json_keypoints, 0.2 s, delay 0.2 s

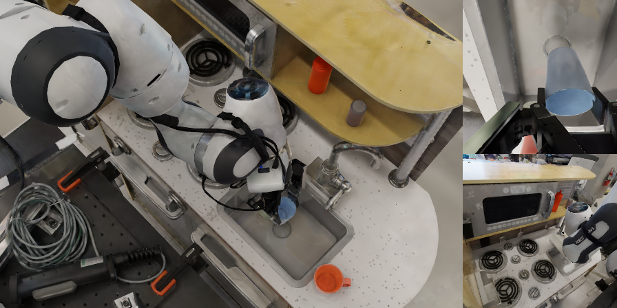R 575 -138 42, -1 -36 -93, 100 2 -1, 49. Camera 229 -361 1155, 29 32 -90, 74 -67 0
{"arm": {"points": [576.1, -94.5, 154.0, 540.9, -138.5, 42.6, 609.9, -137.2, 41.7]}}

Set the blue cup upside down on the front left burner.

{"arm": {"points": [572.9, -100.1, 199.1, 556.1, -97.1, 79.4, 584.7, -96.1, 78.9]}}
